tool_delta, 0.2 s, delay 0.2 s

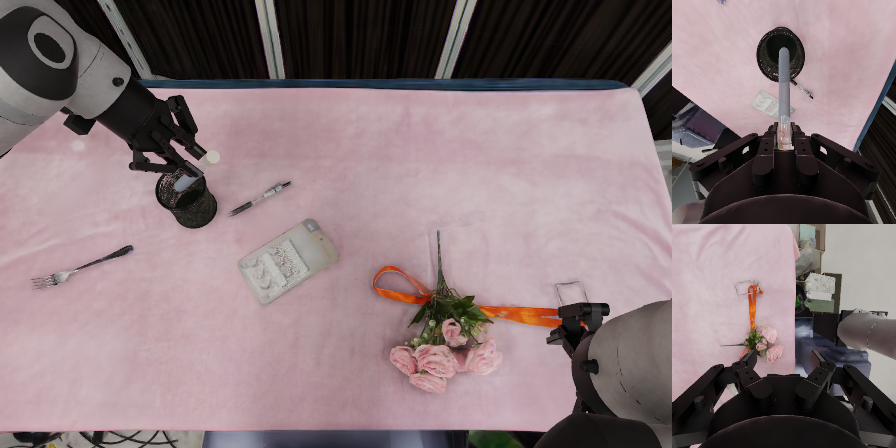R 237 542 25, 2 100 -2, -4 -2 -100, 85. L -228 633 353, 49 85 -18, 34 1 94, 19. Camera 846, -2 93 37, 100 2 0

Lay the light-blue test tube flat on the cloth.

L438514509504523510482
